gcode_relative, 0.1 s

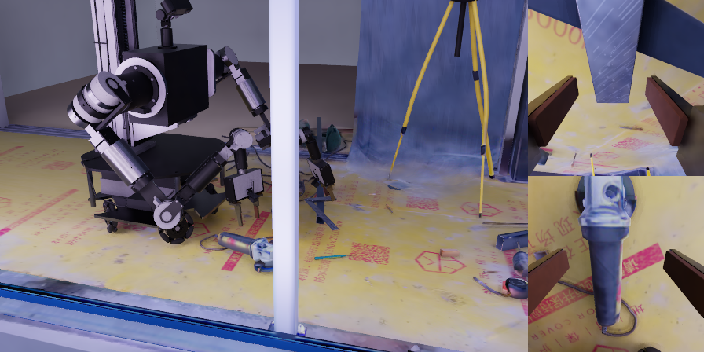R 386 -181 172, 15 -7 -99, -41 -91 0, 74. L 582 232 127, 30 20 -93, -59 81 -1, 52. Camera 980 -1681 919, -32 88 -34, 94 34 0

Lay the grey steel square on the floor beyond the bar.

T1 G91 G1 X0.0 Y0.0 Z0.0 A0.0 B0.0 C0.0 S74.0
T2 G91 G1 X0.0 Y0.0 Z0.0 A0.0 B0.0 C0.0 S45.5
